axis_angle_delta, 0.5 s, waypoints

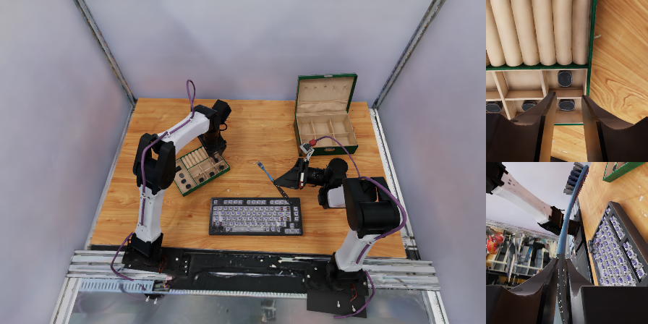R 266 -91 150, 7 100 2, 32 -1 -95, 9. L 408 157 54, 19 16 -97, 64 -77 0, 26. Camera -146 -47 954, 50 9 -86, 13 -99 -3

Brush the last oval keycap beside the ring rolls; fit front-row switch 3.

right position: -0.2 0.2 0.0; rotation: -0.03 0.05 1.00 0.5; gripper: 0.0
left position: -0.2 0.3 -0.1; rotation: 0.51 0.67 0.53 1.3; gripper: 2.5
